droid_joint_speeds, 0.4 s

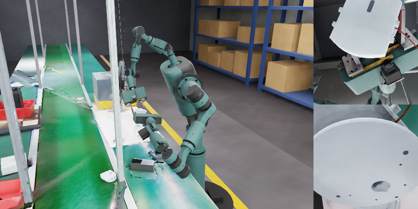R joints 60 91 103 113 60 36 -128, 418 -71 213, -17 63 -76, 96 -6 -27, 65. L joints 18 51 -5 -120 100 -7 35, 398 32 227, 11 -98 -14, 99 9 14, 86. Base. Head 6 63. Camera 556 1583 860, -14 -93 -34, -99 15 0

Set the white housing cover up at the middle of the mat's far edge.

[0.26, 0.56, -0.18, -0.41, -0.69, -0.35, -0.46, 0.71, 0.00, 0.00, 0.00, 0.00, 0.00, 0.00, 0.00, 0.00, 0.000, 0.000, 0.000, 0.00, 0.00]
